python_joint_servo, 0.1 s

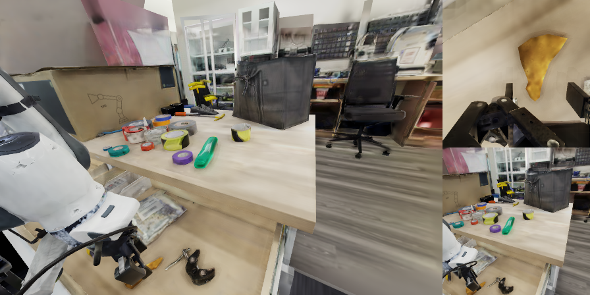R joints -48 32 13 -143 32 189 -39, 374 -313 -116, 19 -12 -97, 52 85 -1, 64. Camera 269 -600 281, 79 42 -44, 43 -90 -7
arm.servo_j([-0.838, 0.557, 0.231, -2.493, 0.556, 3.305, -0.686])
arm.gripper.move(0.064)

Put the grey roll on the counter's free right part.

arm.servo_j([-0.621, 0.329, 0.043, -2.552, 0.545, 3.125, -0.599])
